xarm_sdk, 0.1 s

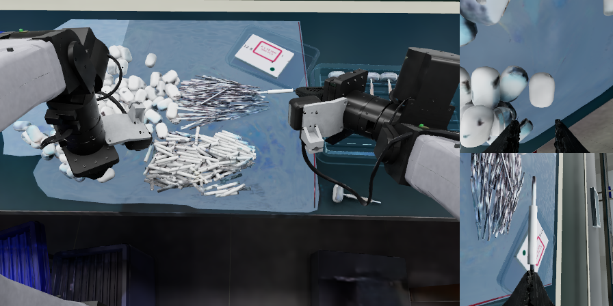R 379 -118 114, 64 64 -42, 52 4 85, 1. L 265 235 46, -12 21 -97, -84 -54 -1, 28. Camera 60 -10 557, 42 2 -91, 2 -100 -1
right.set_servo_cartesian([379.4, -117.9, 113.8, 116.5, -17.9, 126.2])
right.set_gripper_position(10)
left.set_servo_cartesian([265.2, 235.1, 45.8, -179.4, 14.0, -57.4])
left.set_gripper_position(251)

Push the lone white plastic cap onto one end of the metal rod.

right.set_servo_cartesian([379.6, -117.6, 114.0, 116.5, -17.9, 126.3])
right.set_gripper_position(0)
left.set_servo_cartesian([259.6, 231.3, 50.3, -180.1, 15.5, -57.7])
left.set_gripper_position(242)
